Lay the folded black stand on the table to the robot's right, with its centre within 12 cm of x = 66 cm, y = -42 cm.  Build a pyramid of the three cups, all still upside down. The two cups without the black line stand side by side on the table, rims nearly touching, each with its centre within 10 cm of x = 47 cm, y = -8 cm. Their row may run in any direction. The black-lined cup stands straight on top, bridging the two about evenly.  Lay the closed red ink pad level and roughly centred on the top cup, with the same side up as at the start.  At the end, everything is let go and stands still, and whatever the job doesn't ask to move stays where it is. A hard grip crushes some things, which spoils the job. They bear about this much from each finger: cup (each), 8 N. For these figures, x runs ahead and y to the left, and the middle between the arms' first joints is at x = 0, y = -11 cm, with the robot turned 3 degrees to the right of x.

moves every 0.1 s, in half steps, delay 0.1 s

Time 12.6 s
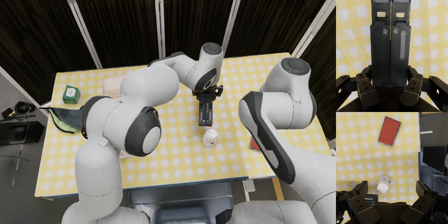C561 R576704350499600502499502400085e575621230 L543747403505600499599495491059e469638319

L567552572501494510490
L565558571501494512490
L561560571503494512490
L561564569503494512490
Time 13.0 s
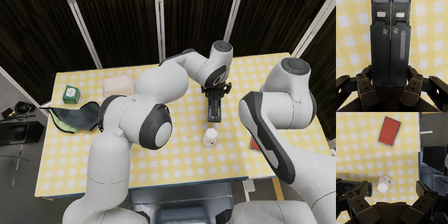C561 R576704350499600502499502400085e575621230 L554753410505600498599495491059e476650326

L561564569505494510490
L559564567505494510490
L551568564505494510490
L542566558505494512490
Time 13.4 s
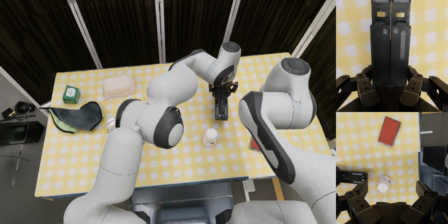C561 R576704350499600502499502400085e575621230 L564762416505600498599495491059e484665331

L532562551505494512490
L517546541505496512490
L505540533507496511490
L494534526507498511490
